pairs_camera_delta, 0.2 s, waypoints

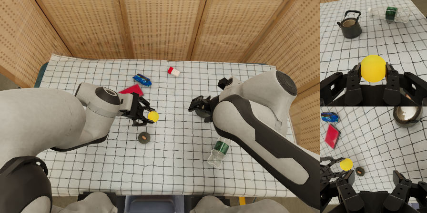R 152 32 681, -42 26 87, 82 53 23, 72. L -39 44 793, 75 29 60, -14 95 -29, 39. Camera 874, 1 -38 -93

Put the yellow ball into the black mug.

R: position x=-10 y=-7 z=+14 rotation rx=+2.1 ry=-4.6 rz=-5.9 grip=+1 | L: position x=+50 y=-4 z=-9 rotation rx=-3.0 ry=+6.7 rz=-6.0 grip=-39
